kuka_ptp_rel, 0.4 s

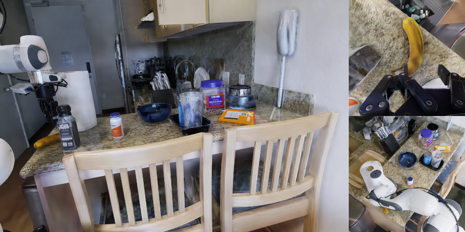R joints 27 0 5 -121 0 121 48, 460 290 87, 0 0 -100, 29 96 0, 58. Camera -163 -574 347, 87 40 -29, 40 -92 -8

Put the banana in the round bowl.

PTP_REL {A1 0.16, A2 -0.03, A3 -0.04, A4 -3.83, A5 -0.03, A6 3.68, A7 4.62}
GRIP(58.3)
